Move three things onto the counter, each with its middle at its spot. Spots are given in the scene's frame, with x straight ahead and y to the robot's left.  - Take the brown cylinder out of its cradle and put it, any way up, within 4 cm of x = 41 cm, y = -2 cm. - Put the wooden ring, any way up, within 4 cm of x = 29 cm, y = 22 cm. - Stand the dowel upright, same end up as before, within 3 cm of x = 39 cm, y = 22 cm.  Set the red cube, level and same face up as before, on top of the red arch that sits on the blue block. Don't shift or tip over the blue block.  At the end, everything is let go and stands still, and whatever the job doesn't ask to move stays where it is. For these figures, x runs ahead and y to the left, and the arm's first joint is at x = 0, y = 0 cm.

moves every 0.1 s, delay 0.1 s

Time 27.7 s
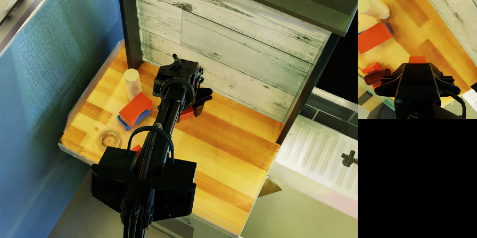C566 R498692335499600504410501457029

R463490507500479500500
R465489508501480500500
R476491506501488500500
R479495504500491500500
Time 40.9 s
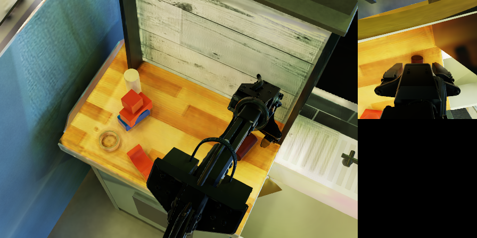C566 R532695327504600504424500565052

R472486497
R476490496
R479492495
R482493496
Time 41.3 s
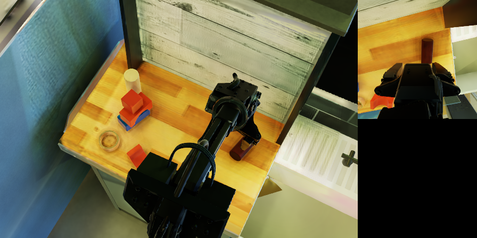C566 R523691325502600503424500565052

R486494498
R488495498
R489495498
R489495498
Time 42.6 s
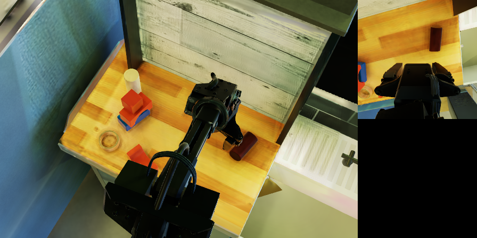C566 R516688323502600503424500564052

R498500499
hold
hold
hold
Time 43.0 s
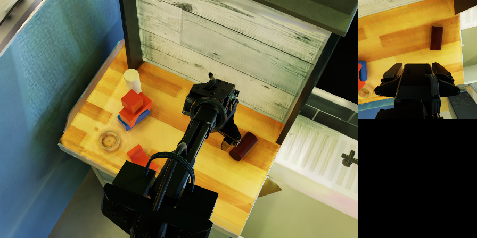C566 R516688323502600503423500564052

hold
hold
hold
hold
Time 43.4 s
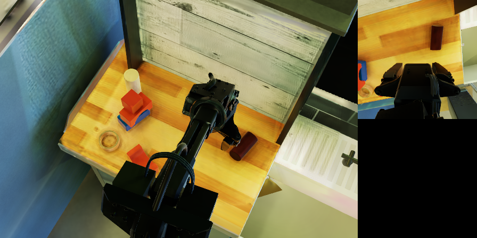C566 R516688323502600503423500564052

hold
hold
hold
hold
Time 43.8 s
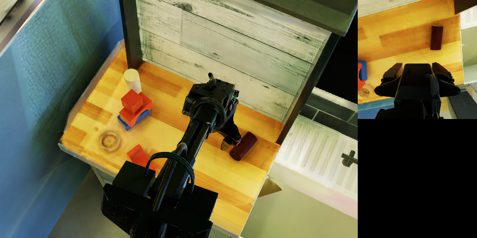C566 R516688323502600503423500564052

hold
hold
hold
hold
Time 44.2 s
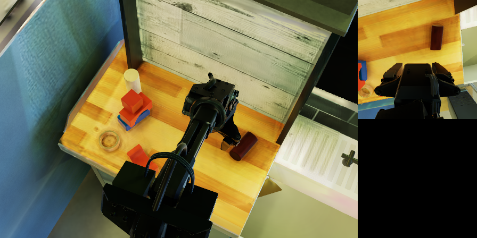C566 R516688323502600503423500564052

done
